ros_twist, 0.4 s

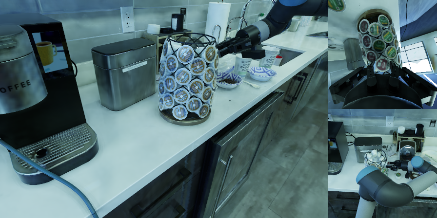R 573 102 216, 3 95 -30, -96 11 24, 45. Camera 72 569 402, 74 -39 -54, -45 -89 2

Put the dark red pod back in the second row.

twist: {linear: {x: 0.001, y: 0.004, z: 0.001}, angular: {x: 0.00, y: 0.00, z: 0.00}}
gripper: {position: 0.005}
